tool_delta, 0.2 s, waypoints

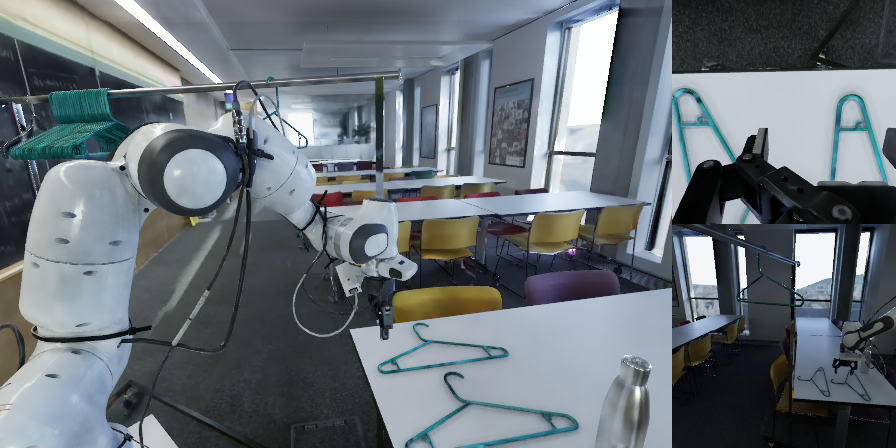R 94 481 752, 0 100 2, -15 -2 99, 87. Camera 670, -1 25 97, 100 4 0

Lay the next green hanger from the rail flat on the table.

done
